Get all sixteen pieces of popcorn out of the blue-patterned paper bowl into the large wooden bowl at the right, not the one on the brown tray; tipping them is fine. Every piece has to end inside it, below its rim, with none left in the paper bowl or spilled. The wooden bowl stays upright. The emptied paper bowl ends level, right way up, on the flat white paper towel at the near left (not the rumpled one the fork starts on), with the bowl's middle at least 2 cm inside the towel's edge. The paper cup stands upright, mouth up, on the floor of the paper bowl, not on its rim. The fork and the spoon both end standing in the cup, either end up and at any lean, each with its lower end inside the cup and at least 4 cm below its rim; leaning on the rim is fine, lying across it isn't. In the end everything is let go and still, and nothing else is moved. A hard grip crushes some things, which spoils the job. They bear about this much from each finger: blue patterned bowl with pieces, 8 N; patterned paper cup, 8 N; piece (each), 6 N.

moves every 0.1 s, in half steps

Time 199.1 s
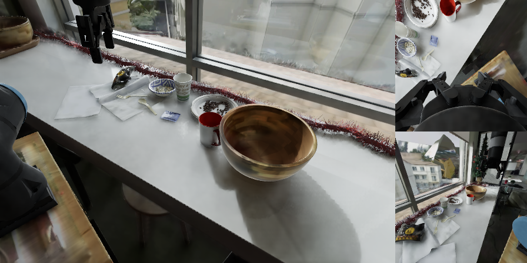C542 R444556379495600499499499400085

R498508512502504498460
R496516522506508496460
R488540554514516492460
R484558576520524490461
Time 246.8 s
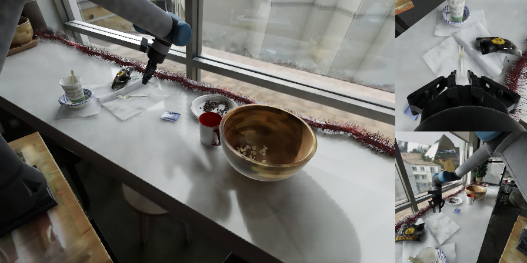C542 R442624473451587495488499599030

R496502500
R496502500
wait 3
R494506500
R490510500
R478526500
R470538500
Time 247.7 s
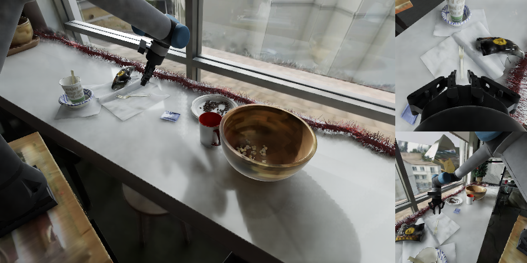C542 R439627473451587495488499599030

R462554498
R462560498
R466558498
R470552498
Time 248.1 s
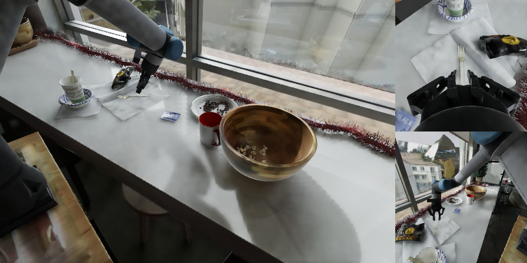C542 R432638473451587495488499599030

R478538498
R484530498
R492516500
R494510500
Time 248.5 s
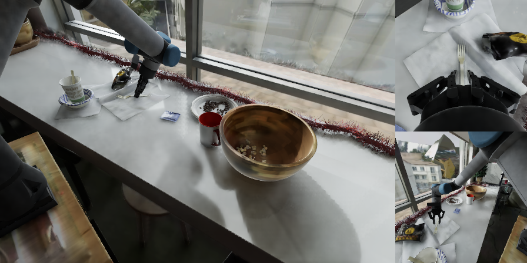C542 R430643472451587495488499599030

R496504500
hold
hold
hold
hold
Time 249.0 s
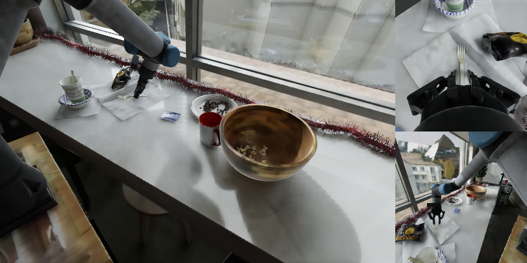C542 R429643472451587495488499599030

R500500500498500500470
R502500500498500500470
R502500500500500500470
R502498502500500500485
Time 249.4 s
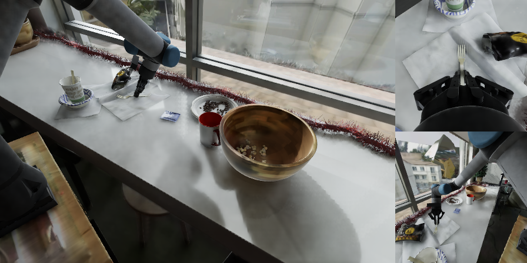C542 R429643472451587494488500599009

R502490500500500500491
R504480500500500500491
R504460500502498500491
R504444502
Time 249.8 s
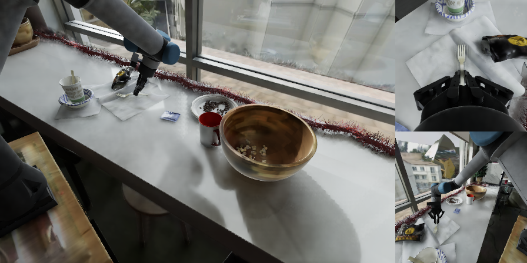C542 R429639472450587494487500599009

R494418498510490492491
R482402494518484484491
R458386488532468472491
R440382486542460466491
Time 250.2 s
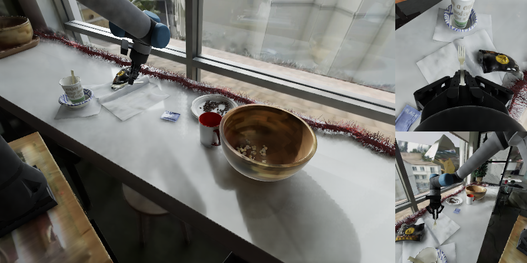C542 R424623471461592500474489596009

R424382482550450460491
R420382480554448458491
R412396478556444454491
R406406476558442452491
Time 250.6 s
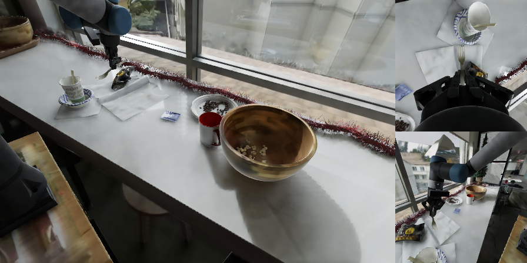C542 R409603467482596523440471574009

R400424473560440450491
R398432473564438448491
R396442473562438448491
R394446473562440450491
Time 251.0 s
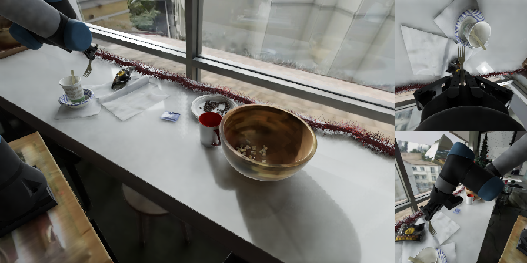C542 R391591462496583555409474533009

R392458471554446456491
R390470469550452460491
R400486471538462468491
R410496474532468474491
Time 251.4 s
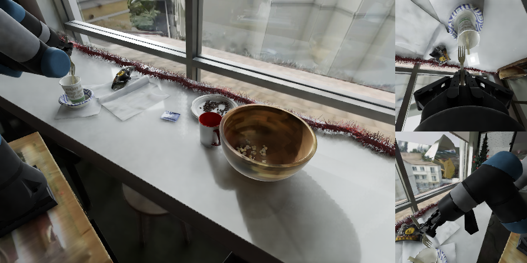C542 R372586457495564576400493500009

R438502482520480484491
R458502488512486488491
R484502496504494496491
R494502498
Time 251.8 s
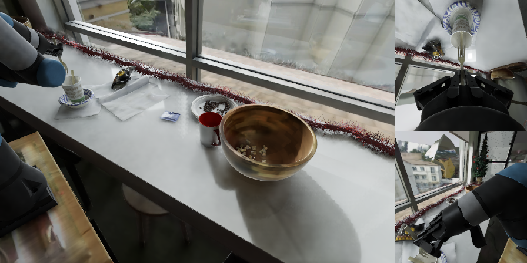C542 R365587455492559581400499491009

hold
hold
hold
R500508498
R500516498
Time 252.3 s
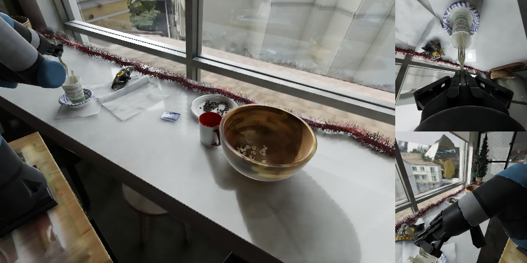C542 R365587455492559581400499491009

R500538500
R500554500
R500576500
R500584498
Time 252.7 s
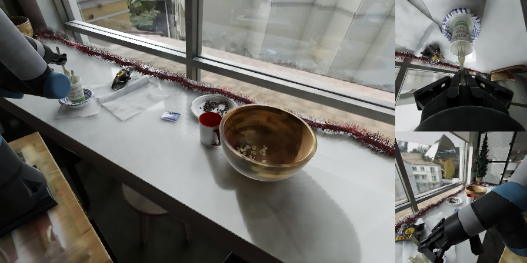C542 R365598455492559581400499491009

R500584498
R500578498
R500564500
R500556500
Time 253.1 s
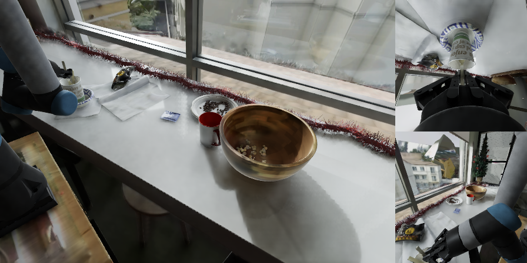C542 R364611455492559580400499491009

R502538502
R502532502
R502518502
R500512502
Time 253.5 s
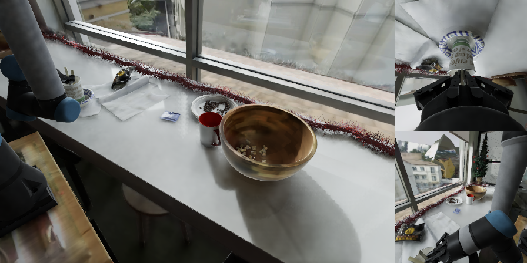C542 R364617454492559580400499491009

R502504502
R502502504
hold
hold
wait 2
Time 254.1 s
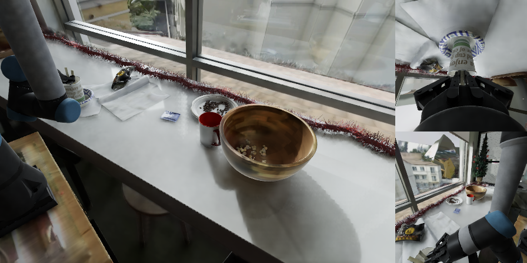C542 R365617455492559580400499491009

R500498500502500498531
R500498500500500500531
R500500500500500500531
R500500500500500500521
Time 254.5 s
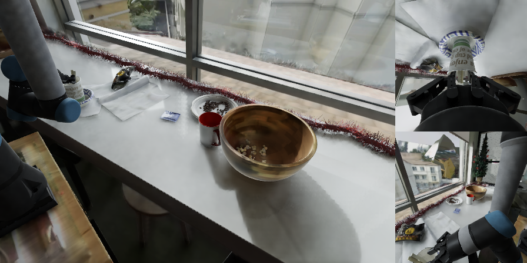C542 R365617455492559580400499491036

R500496496502500498509
R500492494
R500484484
R502474476
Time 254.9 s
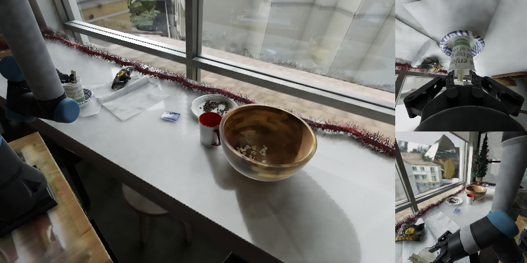C542 R365615453493558581400500491040

R508458462
R512446454
R534440454
R554442458
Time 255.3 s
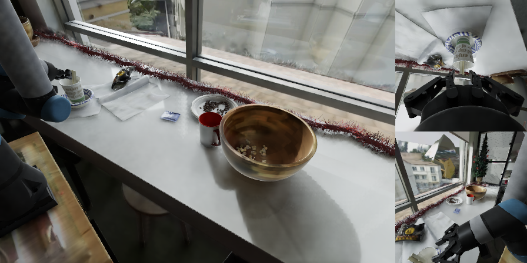C542 R369606446493558581400500491040

R586450466
R602456473
R604466479
R594468482
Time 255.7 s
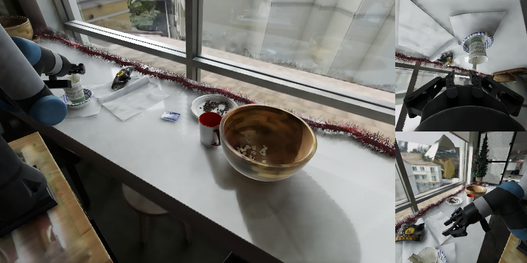C542 R386598441492558581400500491040

R566480486
R546484490
R518496494
R506496498
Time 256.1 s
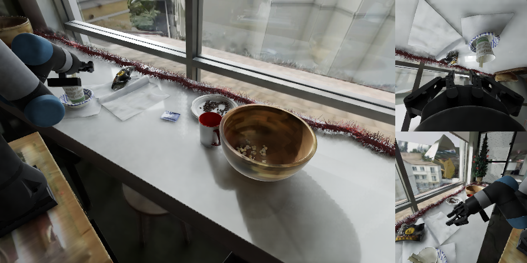C542 R394596440493558581400500491040

R498500500
hold
hold
hold
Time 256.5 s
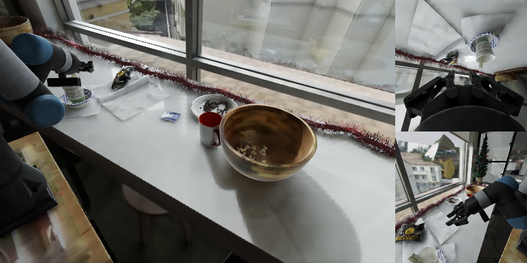C542 R394596440493558581400500491040

hold
hold
hold
hold
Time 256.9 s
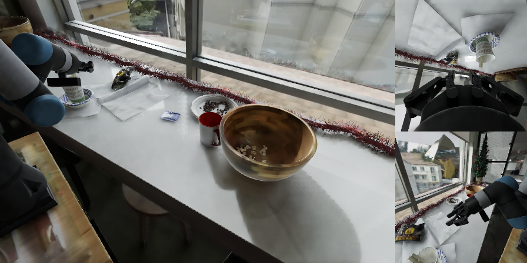C542 R394596440493558581400500491040

hold
hold
hold
hold
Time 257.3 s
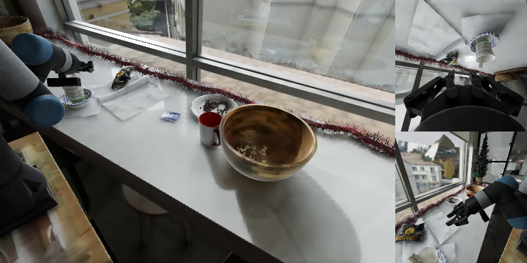C542 R394596440493558581400500491040

done
